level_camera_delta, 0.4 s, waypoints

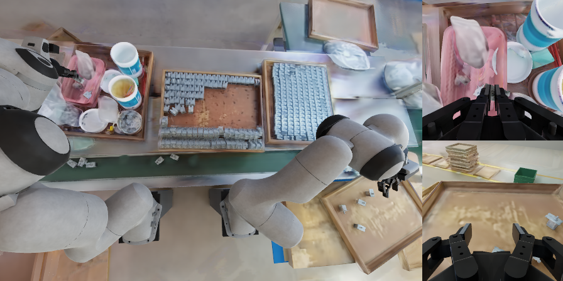R 958 848 -16, 40 51 -76, -88 0 -47, 58. L -509 763 463, 10 92 37, 99 -6 -13, 6. Camera 960, 10 96 24, 99 -10 0

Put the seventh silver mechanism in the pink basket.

R500500500500500500499 L481515528500483499494
